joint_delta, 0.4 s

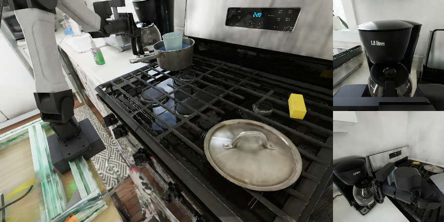R joints 39 112 69 36 20 4, 472 316 169, 94 32 -12, 32 -95 -2, 26. Camera 54 -497 352, 43 66 -62, 78 -62 -12

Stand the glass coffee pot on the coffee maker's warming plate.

R495527553477486493474
